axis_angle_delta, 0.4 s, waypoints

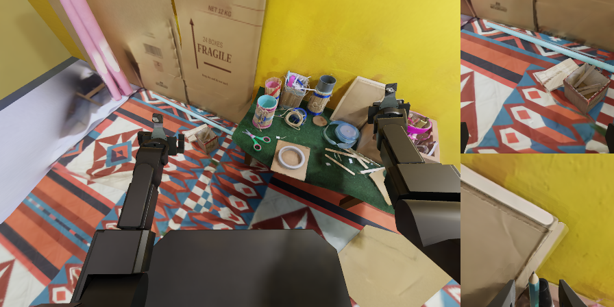R 703 -533 142, 84 -48 -23, -33 -82 47, 32. L 605 266 95, 84 9 -53, 1 -99 -16, 99. Base. Camera 220 25 615, 51 1 -86, 0 -100 -2

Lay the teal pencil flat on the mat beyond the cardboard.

right position: 0.6 -0.5 -0.2; gripper: 3.2
left position: 0.0 0.0 0.0
base: 0.0 0.0 0.0
